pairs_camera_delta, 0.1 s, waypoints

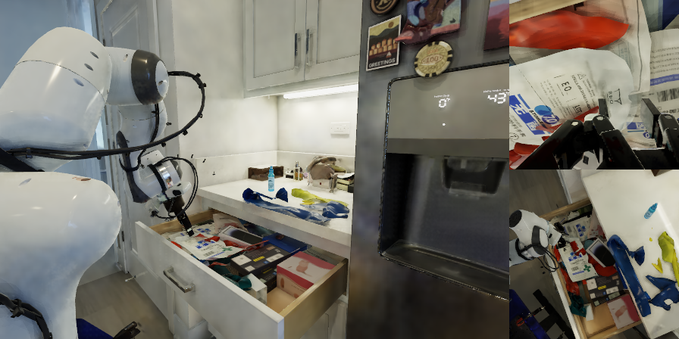R -262 248 990, 34 88 33, -50 -13 86, 37. Camera 293, 0 -99 -16

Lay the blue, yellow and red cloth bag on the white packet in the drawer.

position x=+10 y=-75 z=-13 rotation rx=+0.3 ry=-0.3 rz=-0.1 grip=+14
